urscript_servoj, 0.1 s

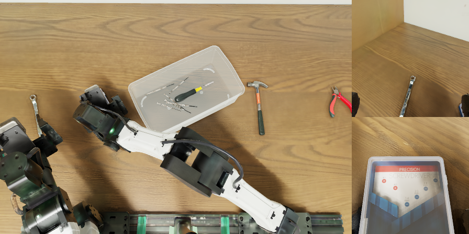R joints 62 146 107 -8 23 20, 356 264 14, 64 36 -68, 51 -86 3, 88. L joints 31 25 20 -12 -2 0, 221 393 223, 80 53 -30, 55 -84 -1, 93. Camera 30 25 903, 31 0 -95, 1 -100 0
servoj([1.0817, 2.5404, 1.8619, -0.1389, 0.4079, 0.3548]) # right
rq_move(14) # right
servoj([0.5357, 0.4331, 0.3488, -0.2032, -0.0264, -0.0054]) # left
rq_move(1) # left

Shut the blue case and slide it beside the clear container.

servoj([1.1044, 2.3781, 1.7899, -0.2202, 0.4310, 0.3781]) # right
rq_move(0) # right
rq_move(0) # left
